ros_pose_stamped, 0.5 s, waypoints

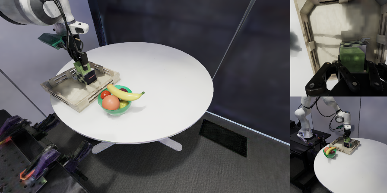R 546 150 109, -1 -1 -100, 8 100 -1, 54. Camera 241 -429 458, 60 36 -71, 53 -85 1
pose: {position: {x: 0.5459, y: 0.1496, z: 0.1089}, orientation: {x: -0.041, y: -0.999, z: 0.003, w: 0.004}}
gripper: {position: 0.0545}

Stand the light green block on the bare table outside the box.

pose: {position: {x: 0.5473, y: 0.1494, z: 0.1080}, orientation: {x: -0.033, y: -0.999, z: 0.000, w: -0.001}}
gripper: {position: 0.0059}
